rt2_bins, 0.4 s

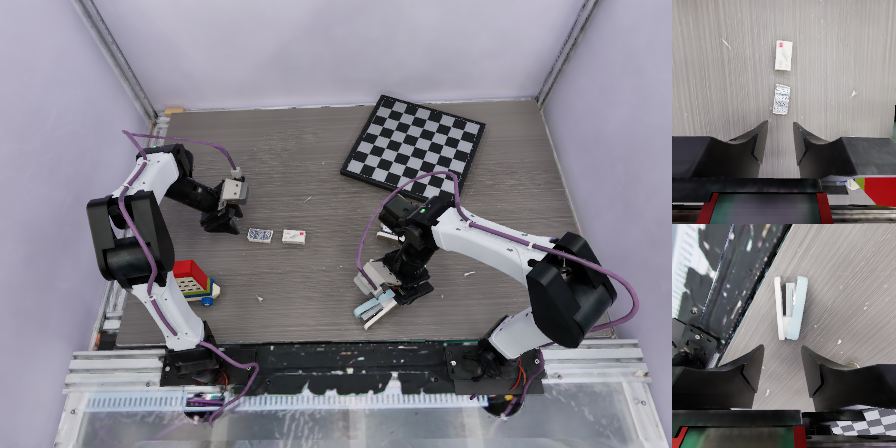R 142 -110 70, -32 36 -88, 82 57 -6, 58. L 320 256 78, -4 -70 -71, -100 5 1, 39. Camera -176 -5 948, 48 3 -87, -1 -100 -4

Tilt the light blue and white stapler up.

0 128 128 128 127 128 128 82 128 128 128 128 128 128 138
